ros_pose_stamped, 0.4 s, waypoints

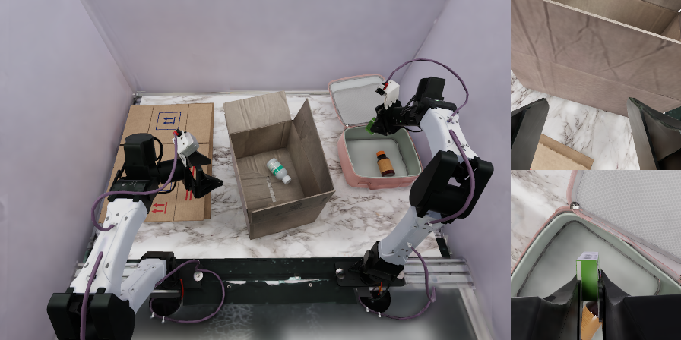R 454 -372 151, 60 39 -70, 60 -80 7, 12. L 245 157 220, 38 -88 -27, -88 -44 18, 87. Camera -114 44 854, 49 -1 -87, -1 -100 0
right_pose: {position: {x: 0.4538, y: -0.3722, z: 0.1512}, orientation: {x: -0.870, y: -0.306, z: -0.376, w: 0.093}}
right_gripper: {position: 0.0124}
left_pose: {position: {x: 0.2449, y: 0.1575, z: 0.2198}, orientation: {x: 0.705, y: -0.374, z: 0.471, w: 0.377}}
left_gripper: {position: 0.0874}

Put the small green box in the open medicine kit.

right_pose: {position: {x: 0.4585, y: -0.3923, z: 0.0812}, orientation: {x: -0.869, y: -0.314, z: -0.361, w: 0.123}}
right_gripper: {position: 0.0000}
left_pose: {position: {x: 0.2452, y: 0.1567, z: 0.2193}, orientation: {x: 0.705, y: -0.375, z: 0.468, w: 0.379}}
left_gripper: {position: 0.0885}
